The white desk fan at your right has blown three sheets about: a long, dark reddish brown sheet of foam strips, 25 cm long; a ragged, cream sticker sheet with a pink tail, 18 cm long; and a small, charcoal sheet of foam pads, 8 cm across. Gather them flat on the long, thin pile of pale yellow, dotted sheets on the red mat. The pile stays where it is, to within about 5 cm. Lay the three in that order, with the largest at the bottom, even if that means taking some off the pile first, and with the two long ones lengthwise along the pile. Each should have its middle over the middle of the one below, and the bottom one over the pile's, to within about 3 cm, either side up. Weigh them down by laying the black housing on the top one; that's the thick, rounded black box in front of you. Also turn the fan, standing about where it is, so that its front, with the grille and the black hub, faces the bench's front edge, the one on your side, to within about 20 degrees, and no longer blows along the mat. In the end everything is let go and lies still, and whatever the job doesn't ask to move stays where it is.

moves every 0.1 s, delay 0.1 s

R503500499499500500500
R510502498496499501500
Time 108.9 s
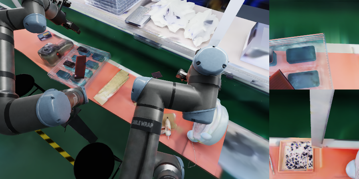C557 R564634345524588541586500450088 L407631440523588542586502449087

R522504495491497502500
R536507491486495504500
R552511485483493506500
R566516478481492510500
R578520471481491514500
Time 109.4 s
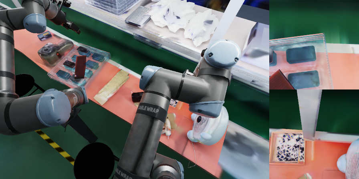C557 R570635343522591534588497452088 L407631440523588542586502449087

R586525463484490517500
R590528455488491519500
R589529449492491520500
R582529447496493519500
R570526451499494517500
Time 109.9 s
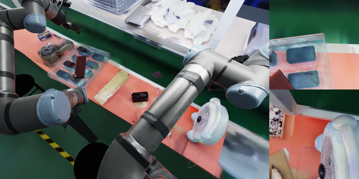C557 R596643332502598518592505462088 L407631440523588542586502449087

R553520460501496513500
R534513473502498509500
R520508483502499505500
R510504491
R505502496
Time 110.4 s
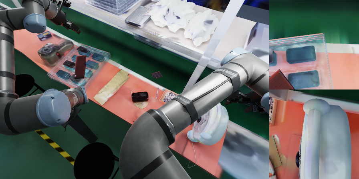C557 R611648322490598517592516465088 L407631440523588542586502449087

R503501498
hold
hold
hold
hold
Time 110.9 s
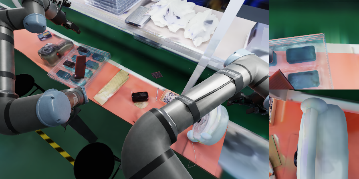C557 R612649320488598518592517466088 L407631440523588542586502449087

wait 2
R496520503497501504500
R489556506493502512500
R484575506491503517500
R485567505492502515500
R488548503495502511500
R492528502497501506500
R496515501499501503500
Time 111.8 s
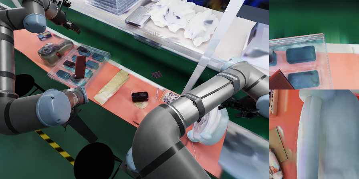C557 R609665322477596512589526462088 L407631440523588542586502449087

R498507501
R499504500
R499502500
hold
hold
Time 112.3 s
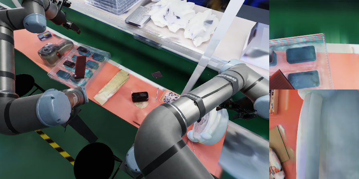C557 R608668322475596511588528461088 L407631440523588542586502449087

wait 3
R500504500
R500509500
R500509500
R501512500
R501514499
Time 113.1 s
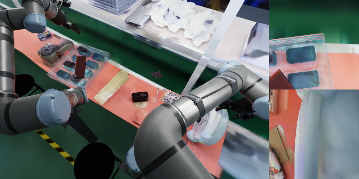C557 R608669322475596512588528461088 L407631440523588542586502449087

R501511499
R503512498
R504512498
R504510498
R505511498
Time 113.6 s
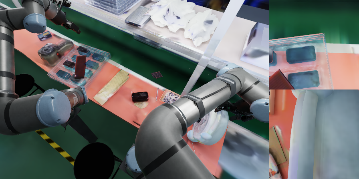C557 R609673322475596512588528461088 L407631440523588542586502449087

R504511498
R504509498
R502509498
R501509499
R500508499
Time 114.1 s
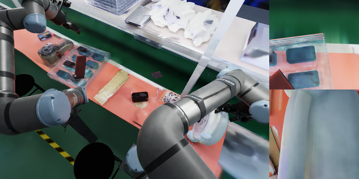C557 R610675322475596512588528461088 L407631440523588542586502449087

R500508500
R499508500
R499507500
R499507500
R499507500
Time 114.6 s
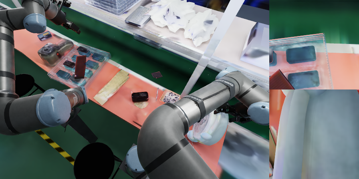C557 R610677321475596512588528461088 L407631440523588542586502449087

R499507501
R499506501
R499506501
R499505500
R499505500
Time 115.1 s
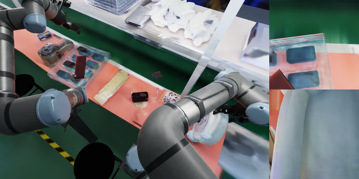C557 R609679322475596512588528461088 L407631440523588542586502449087

R499505500
R499505501
R499504501
R499503500
R499503500499500500460
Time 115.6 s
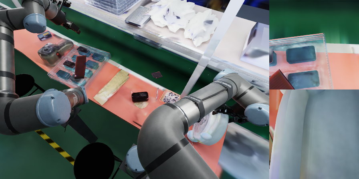C557 R609680322475596512588528461088 L407631440523588542586502449087

R500502500499500500460
R500501500500500500460
hold
R500501500500499500460
R500501500500499500460
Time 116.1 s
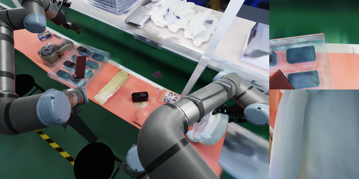C557 R609680322475596511588527461086 L407631440523588542586502449087

R500501500500500500460
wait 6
R500500500
R499498500
R499497500
R499496500
R500496500
R500496500
R500496500
R501496500
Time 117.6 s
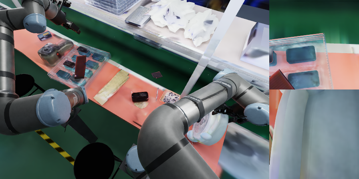C557 R609680322475596511588528461086 L407631440523588542586502449087

R501497500
R501497500
R500498500
hold
hold
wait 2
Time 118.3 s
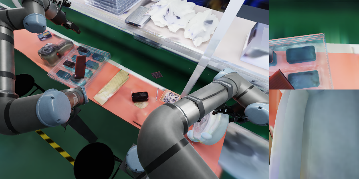C557 R609679322475596511588528461086 L407631440523588542586502449087

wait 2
R500499501500495500490
R500497501500491500490
R500496501500484500490
R500495502499477500490
R500497503499472500490
R499498503499469500490
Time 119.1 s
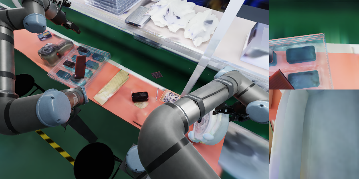C557 R609678322474596509592527472086 L407631440523588542586502449087

R499499503500468500490
R498500503500467501490
R498500503500467501490
R497500504500467501490
R497500504499466500490
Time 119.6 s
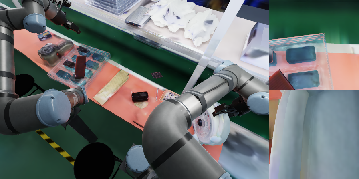C557 R608677323473596500596527503086 L407631440523588542586502449087

R496500504499466500490
R495501503499466500490
R495501503500466500490
R495501504500467500490
R495501504500467500490
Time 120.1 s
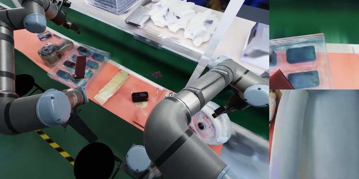C557 R607677324474596490589527536086 L407631440523588542586502449087

R495500505500467500490
R494500505499467500490
R496500504499474500490
R496501504499477500490
R496502503499480500490
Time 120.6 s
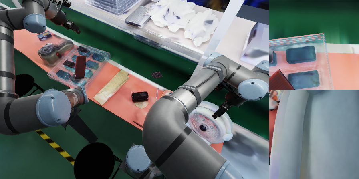C557 R605677325479596482573527563086 L407631440523588542586502449087

R496503503500481500490
R497503502500484500490
R498503502500485500490
R498504502500487500490
R498504501500489500490
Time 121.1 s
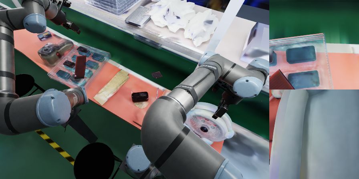C557 R604678326482596479561527574086 L407631440523588542586502449087

R498503501500491500490
R499503501500494500490
R499504500499496500490
R500504500
R500504500
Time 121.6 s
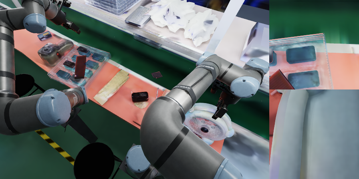C557 R604679326484596478553527580086 L407631440523588542586502449087

R500504500
R500504500
R500504500
R500503500
R500503500500500500514
R501502500
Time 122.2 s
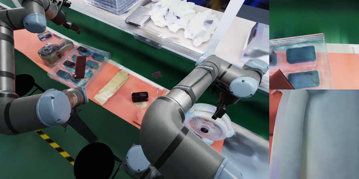C557 R604680326485596477553528580086 L407631440523588542586502449087

R501502500
hold
hold
hold
hold
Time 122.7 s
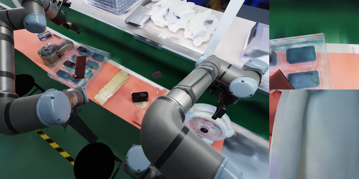C557 R604680326485596477553528580088 L407631440523588542586502449087

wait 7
R500498501
R500497501
R500497501
R500497501
R500498501
R500498501
hold
hold
hold
hold
hold
hold
R501495501
R502490502
R503479504
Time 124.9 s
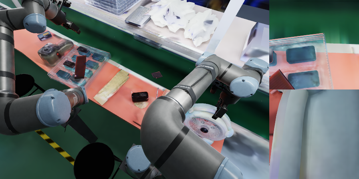C557 R604679326485596477553528580088 L407631440523588542586502449087

R504471506
R503463504
R501458502501501499500
R494457492503503497478
R488457483506506495478
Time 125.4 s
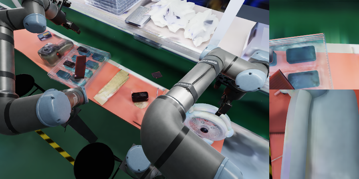C557 R605670328485596477553527580088 L407631440523588542586502449087

R482458474509508493460
R479460467510509493460
R476462463511510492460
R475463462511510492463
R481473471508508494474
